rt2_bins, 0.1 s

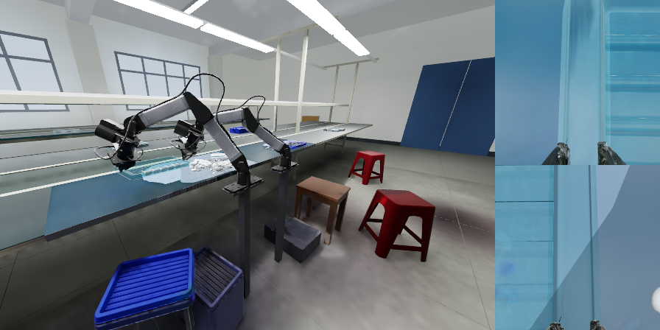R 345 302 101, 60 13 -79, 13 -99 -7, 13. L 350 589 112, 61 15 -78, 14 -99 -8, 14. Camera -543 710 371, 66 -68 -32, -71 -70 0

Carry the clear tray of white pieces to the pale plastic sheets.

0 128 129 121 128 128 128 255 128 128 121 128 128 128 255
